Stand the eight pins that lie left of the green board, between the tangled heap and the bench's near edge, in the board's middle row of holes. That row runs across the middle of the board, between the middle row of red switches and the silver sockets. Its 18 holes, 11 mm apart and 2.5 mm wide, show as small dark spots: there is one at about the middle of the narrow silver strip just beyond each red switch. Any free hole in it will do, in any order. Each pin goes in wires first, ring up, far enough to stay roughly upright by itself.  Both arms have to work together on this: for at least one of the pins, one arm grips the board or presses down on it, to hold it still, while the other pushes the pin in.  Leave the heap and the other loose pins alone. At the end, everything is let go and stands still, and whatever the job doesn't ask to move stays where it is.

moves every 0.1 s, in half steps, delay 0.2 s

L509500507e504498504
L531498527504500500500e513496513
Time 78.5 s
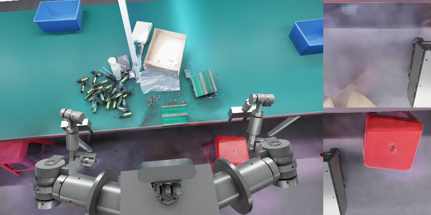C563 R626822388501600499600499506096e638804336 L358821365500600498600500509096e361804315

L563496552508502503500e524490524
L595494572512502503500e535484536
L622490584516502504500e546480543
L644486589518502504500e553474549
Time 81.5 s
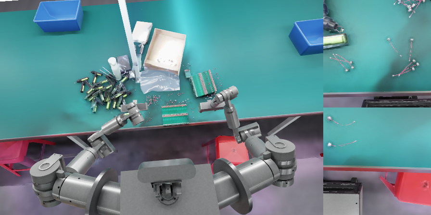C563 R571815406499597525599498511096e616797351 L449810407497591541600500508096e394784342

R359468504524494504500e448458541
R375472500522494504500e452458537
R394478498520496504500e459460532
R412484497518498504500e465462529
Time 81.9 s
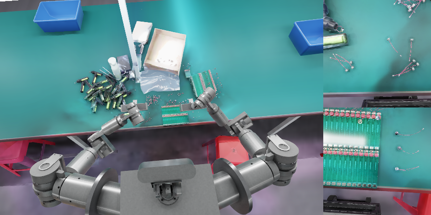C563 R539808408495591542599499515096e605789360 L449810407497591541600500508096e394784342

R432488497514498501500e474468524
R454490497510498501500e480476516
R474494497506498503500e491486509
R490498499e498496504
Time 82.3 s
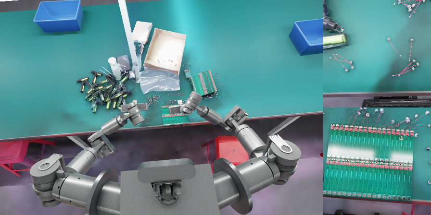C563 R523806407492585551599499516096e598782365 L449810407497591541600500508096e394784342

hold
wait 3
L506506499498500502500e506496503
L520522500492506503500e513488507
L538540500485512505500e521478514
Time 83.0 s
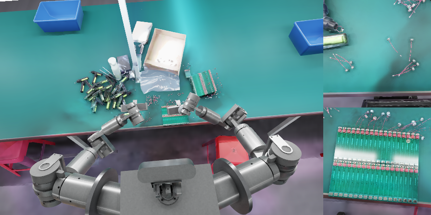C563 R520805407491584553599500517096e597780366 L449810407497591541600500508096e394784342

L549556497479514506500e528470519
L553564497475512506500e534462521
L549566497474510503500e538456524
L538564500474506501500e538452524
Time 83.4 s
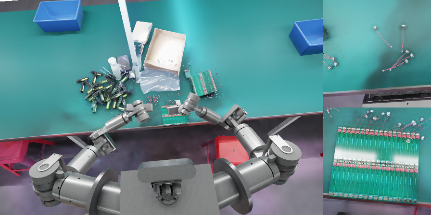C563 R520805407491584553599500517096e597780366 L458821406497596528600504499096e399778345

L530556503474502501500e540450522
L521544508478496500500e538450518
L515532514484492496500e533456515
L508522517488492495500e525464511
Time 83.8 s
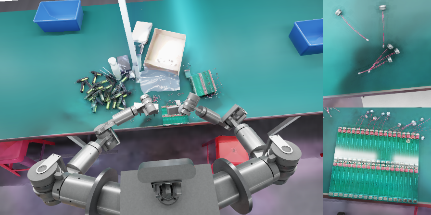C563 R520805407491584553599500517096e597780366 L466834406497600508600504495096e407768350

L504512517492492495500e519472508
L501506510496494498500e514482503
L500502504e506494501
hold
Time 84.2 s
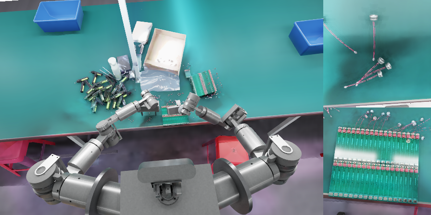C563 R520805407491584553599500517096e597780366 L468839409500600500600500501096e412761352

hold
hold
hold
R500500500500500500460 L500504500500502500460
R500500500500500500460 L500506500500502500460
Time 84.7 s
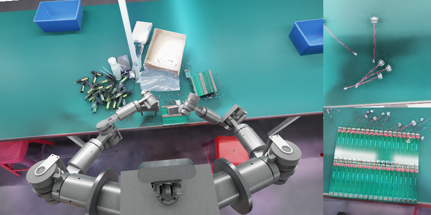C563 R520805407491584553599500517096e597780366 L468839409500600500600500502096e412761352

R500500500500500500460 L500508500500500500460
R500500500500500500460e488518479 L500508500500500500460
R500500500500500500476e484522474 L500506500500502500469
R498502496500500500491 L500506500500502500484
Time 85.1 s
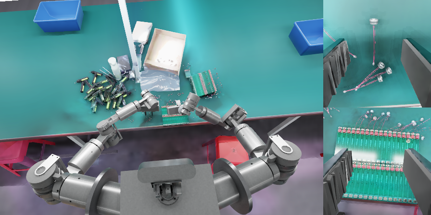C563 R520805407491584554599500517035e597780366 L468840410500600500600500501035e412761352

L498506500500500500494
L498506500
Re486518477 L500504500
Re486518475 L500504500
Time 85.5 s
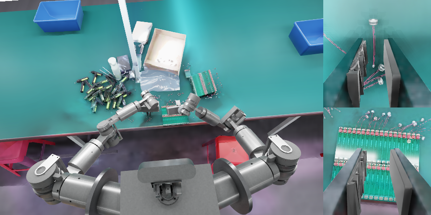C563 R520805407491584554599500517020e595782364 L468841410500600500600500500013e413761352

L500504500
L500504500
L500506500
L500506500
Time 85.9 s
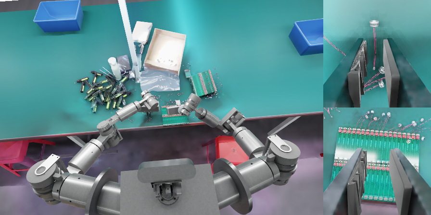C563 R520805407491584554599500517019e594784361 L468842410500600500600500501012e413762352

Re488514481 L500504500
Re488514479 L500504500
L500506498
L500504498
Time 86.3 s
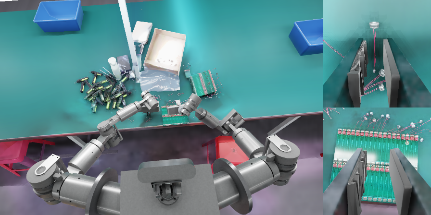C563 R520805407491584554599500517019e593786359 L468843410500600500600500501012e413762351

Le497492506
Le497492506
L496500504
hold
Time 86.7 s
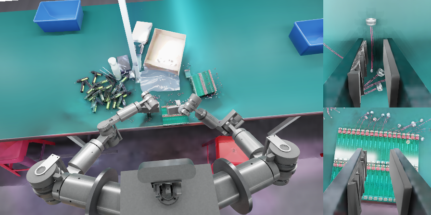C563 R520805407491584554599500517019e593786358 L468844409500600500600500500012e413761352

hold
hold
hold
L500504500
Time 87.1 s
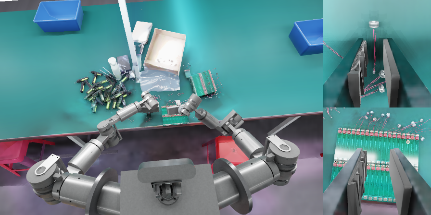C563 R520805407491584554599500517019e592786358 L468844410500600500600500500012e413761352

L498506500
L498506500
L500504500
hold
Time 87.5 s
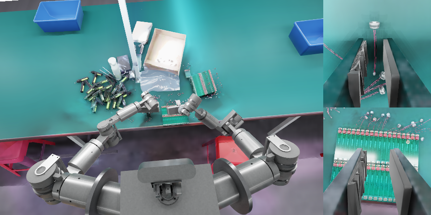C563 R520805407491584554599500517019e592786358 L468844410500600500600500501012e413761352

hold
hold
hold
L500502500500500500495
L500502500500500500495
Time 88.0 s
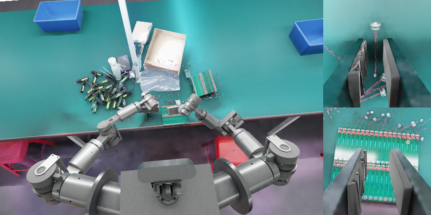C563 R520805407491584554599500517019e592786358 L468845410500600500600500501012e413761352

L498498498500500500495
L498498498500500500495
hold
Le508494501
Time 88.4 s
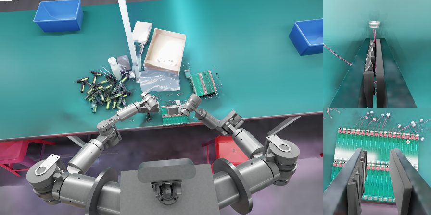C563 R520805407491584554599500517019e592786358 L468845409500600500600500500001e413762352

Le508494501
Le508494501
L500488500e497492506
L500476500e493488509
L500470502
L500472502
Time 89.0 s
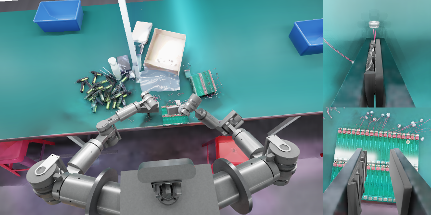C563 R520805407491584554599500517019e592786358 L468843409500600500600500500001e412761352

L500482502
L500482500
L500474500
L500472502
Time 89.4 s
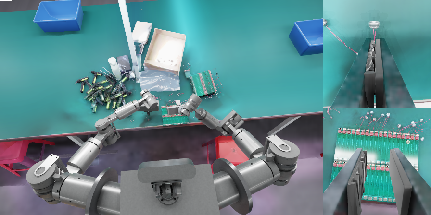C563 R520805407491584554599500517019e592786358 L468838409500600500600500500001e410759354

L502472502
L502482500
L500494500
hold
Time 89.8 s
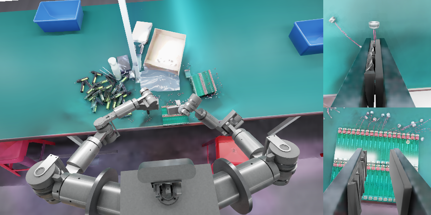C563 R520805407491584554599500517019e592786358 L468833409500600500600500500001e409758355

hold
hold
L506504497500506498500e502504496
L526514484503520494500e499524488
L547524469507538489500e494548475
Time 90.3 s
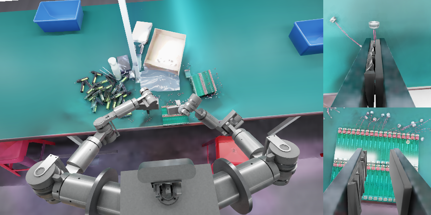C563 R520805407491584554599500517019e592786358 L468832409500600500600500500001e409758355

L566528458514550481500e488572463
L575522455520556476500e483586450
L573506455525558472500e480594438
L562488464531554471500e479594428
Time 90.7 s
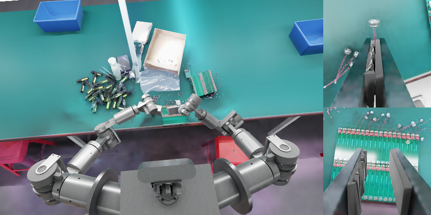C563 R520805407491584554599500517019e592786358 L477836404510599506596492474001e408767350

L540472478537544473500e476592421
L515462491541534476500e474582419
L492456503540526482500e476572421
L471460509535516487500e481556430
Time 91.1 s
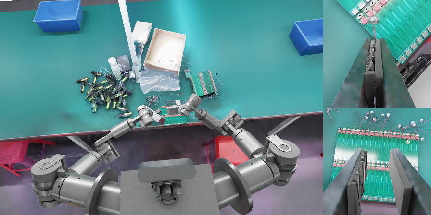C563 R520805407491584554599500517019e592786358 L491833398535591521575487435001e403787336

L467468511527508493500e483540444
L475482508514504497500e491522469
L492494503e497508488
hold
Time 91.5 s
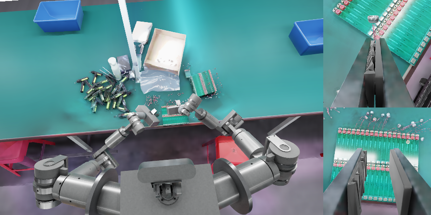C563 R520805407491584554599500517019e592786358 L486824401548579539564500423001e398800321

hold
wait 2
R496504500500500502500e502502498
R482514500497496510500e511508495
R464526500494494518500e521516492
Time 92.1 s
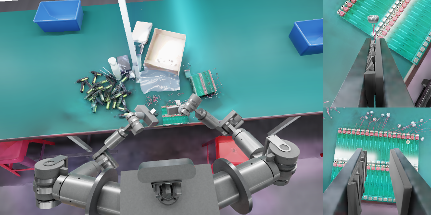C563 R520805407491584554599500517019e593787358 L485823401548578540564500423000e398800320

R454536497493492525500e529522487
R444538492493492533500e538528484
R443536490488494537500e540530480
R441532488486494541500e542530478
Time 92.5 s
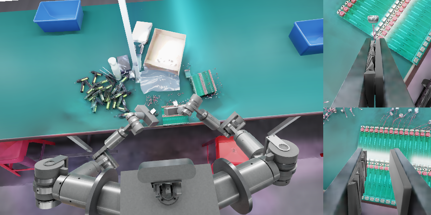C563 R510810407473582550596517522019e597790356 L485823401548578540563500423000e398800320

R445524487486498545500e547530476
R455514488484502543500e545526476
R467506491484504539500e540522480
R476500496487504533500e534518481
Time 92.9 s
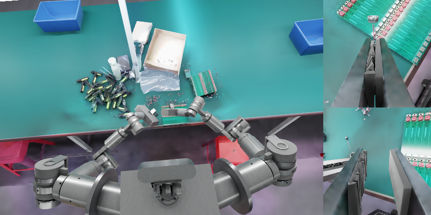C563 R498815404449575542586546523019e605796352 L485823401548578540563500423000e398800320

R486500497489504525500e526514484
R494500499495504514500e517508492
Re506502499
hold
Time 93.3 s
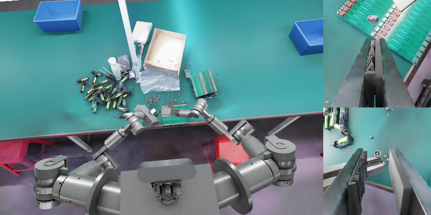C563 R491815403432563536571569515019e612800348 L485823401548578540563500423000e398800320

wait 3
R489506507e494498501
R474520520e480496502
R472522519e478496502
R485512509e490498501
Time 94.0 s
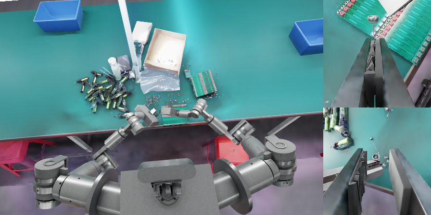C563 R490817404431563537571569514019e612800348 L485823401548578540563500423000e398800320

R496502502
hold
hold
hold
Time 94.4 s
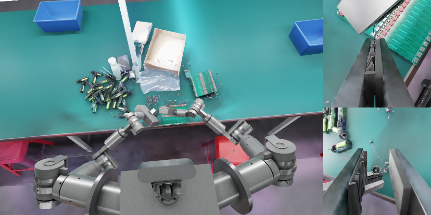C563 R487819406431563537571569514019e609799348 L485823401548578540563500423000e398800320

Re500500500
R498498500e500500500
Re500500500
Re502500500
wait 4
R500500500500500502488
R500500500500500502488
hold
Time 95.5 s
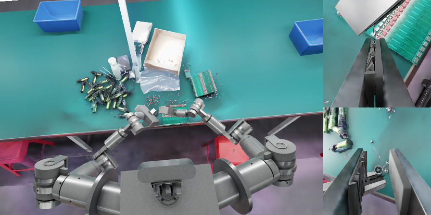C563 R487818406431563536570570514014e609799348 L485823401548578540563500423000e398800320

hold
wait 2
R500498500500500500508 L500500500500500500540
L500500500500500500540
L500500500500500500520
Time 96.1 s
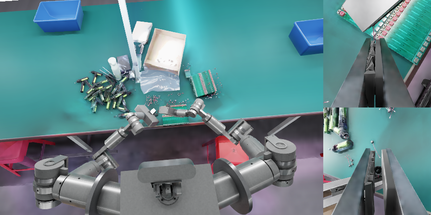C563 R487818406431562536570570514006e610799348 L485823401548578540563500423011e398800320

hold
hold
hold
hold
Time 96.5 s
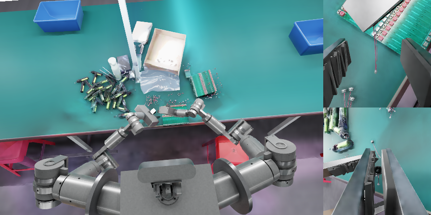C563 R487818406431562536570570514006e611799348 L485823401548578540563500423041e398800320

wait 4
R527510509511498489500e518500506
R597532532538490466500e567498515
R672548551562482442500e619494518
R712546555569480428500e643486514
R697530542559482433500e632482507
R630514523537488455500e586484501
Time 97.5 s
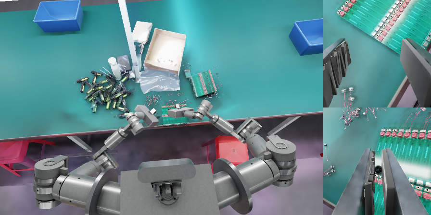C563 R513825414448567553585535540006e625798351 L485823401548578540563500423041e398800320

R554504507514496481500e534492499
R510500501
hold
hold
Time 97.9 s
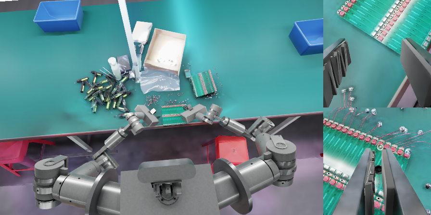C563 R535828418462566565587501550006e642796351 L485823401548578540563500423041e398800320

hold
L507506507e502498500
L529524527502506496500e507492509
L549542549505510492500e512486517
L550554561505510490500e516482524
L544556565507508491500e518480524
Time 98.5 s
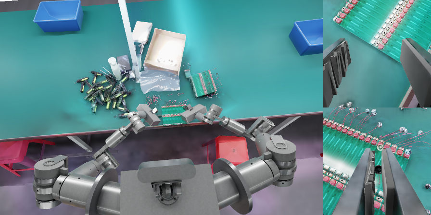C563 R535828418462566565587501550006e642796351 L490827405551576539561500421041e399799321

L529548557507504493500e516482522
L514528538504502496500e511488515
L503510514e505494507
hold
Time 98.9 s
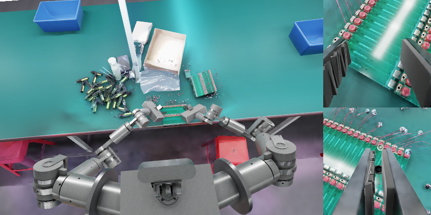C563 R535828418462566565587501550006e642796351 L498838417558571540557500418041e402796325

hold
hold
hold
R502502496 L500500500500500500465
R505504492 L500500500500500500465
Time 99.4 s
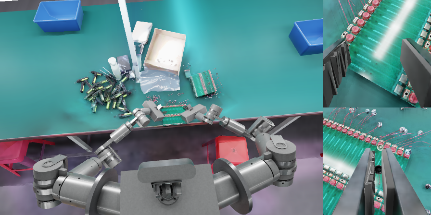C563 R535828418462566565587501550006e642796351 L498838419558571540557501418041e403795326

R505504492500500502500 L500500500500500500488
R505504494
R505504494
R503502494 L500504500
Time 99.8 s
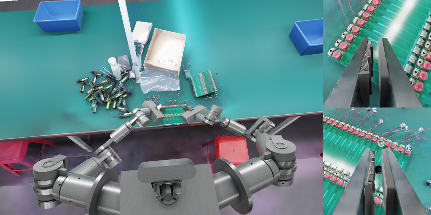C563 R536828417461566565586502550006e643796350 L498838419558571540557501418004e403795326

R502502496502500502500 L500506500
R502502498 L500506500
R504502496 L500506500
R502502496 L500506500
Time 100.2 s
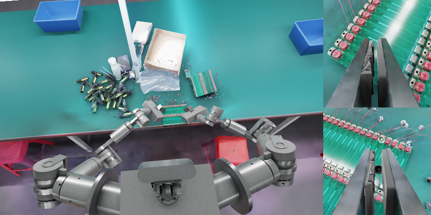C563 R536829416460565565586503550006e644797349 L498839419558571540557501418003e403795326

R502502496 L500504500
R502502496 L500504500
Re501508488 L502506500
R502500498e501508486 L502506498
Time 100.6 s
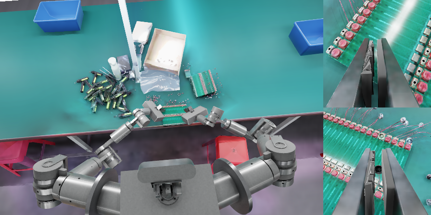C563 R537829415460565565586503550006e645797349 L498840419558571541557501418003e403795326

R502502496 L500504498e491500505
Le489498505
L498504502
hold
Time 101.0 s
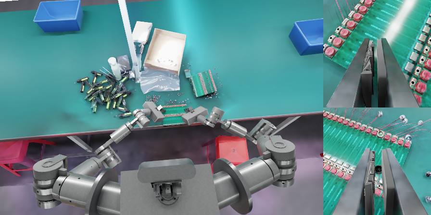C563 R537829414460565565587503550006e645798347 L498841418558571540557500418003e402795326

hold
L500502500
hold
L500504500
Re501506490
Re501506490
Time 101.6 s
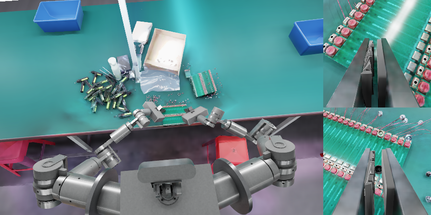C563 R537829414460565565587503550006e645798347 L498842419558571540557500418003e402795326

hold
hold
hold
hold
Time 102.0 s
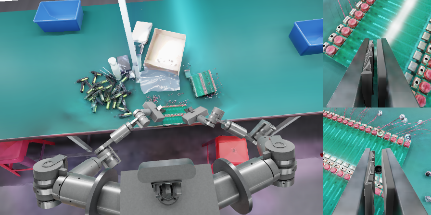C563 R537829414460565565586502550006e644799346 L498842419558571540557500418003e402795326

R500502500500498502500
L500502500
R502504500
L500502500
R500502498 L500504500
